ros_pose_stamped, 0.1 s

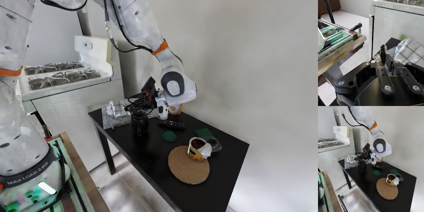R 378 43 165, -55 74 -39, 81 59 0, 13. Camera 107 -432 510, 62 58 -53, 70 -71 3
pose: {position: {x: 0.3778, y: 0.0425, z: 0.1646}, orientation: {x: -0.378, y: -0.744, z: -0.247, w: 0.492}}
gripper: {position: 0.0134}

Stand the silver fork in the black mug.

pose: {position: {x: 0.3925, y: 0.0416, z: 0.1449}, orientation: {x: -0.378, y: -0.741, z: -0.255, w: 0.494}}
gripper: {position: 0.0000}
